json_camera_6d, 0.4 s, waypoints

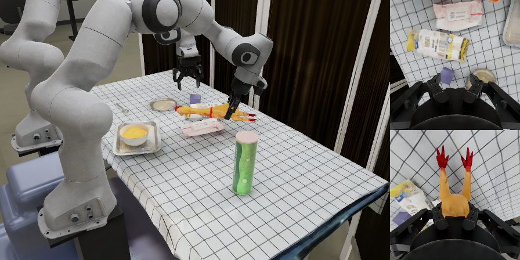R 133 -70 1298, -37 81 45, -8 46 -89, 63. L -28 -202 1491, 6 90 43, -96 18 -23, 78. Camera 700, 0 -86 -51
{"right": {"position": [0.133, -0.070, 1.298], "rotation": [0.925, 0.364, 0.107, -0.077, 0.457, -0.886], "gripper": 0.063}, "left": {"position": [-0.028, -0.202, 1.491], "rotation": [0.288, 0.401, -0.870, -0.956, 0.179, -0.234], "gripper": 0.078}}

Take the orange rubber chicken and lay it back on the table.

{"right": {"position": [0.149, -0.048, 1.273], "rotation": [0.910, 0.219, 0.353, 0.239, 0.421, -0.875], "gripper": 0.023}, "left": {"position": [-0.011, -0.194, 1.519], "rotation": [0.139, 0.456, -0.879, -0.990, 0.093, -0.108], "gripper": 0.078}}
